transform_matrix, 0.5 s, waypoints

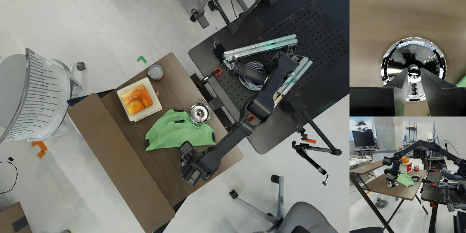R 525 169 18, 23 3 -97, 16 -99 0, 14. Camera 505 -14 985, -2 -4 -100, -85 53 0
matrix: 0.961 0.158 0.229 0.525 0.154 -0.988 0.035 0.169 0.232 0.002 -0.973 0.018; gripper: 0.014

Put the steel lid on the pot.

matrix: 0.960 0.158 0.230 0.513 0.154 -0.987 0.035 0.156 0.233 0.002 -0.972 0.068; gripper: 0.007
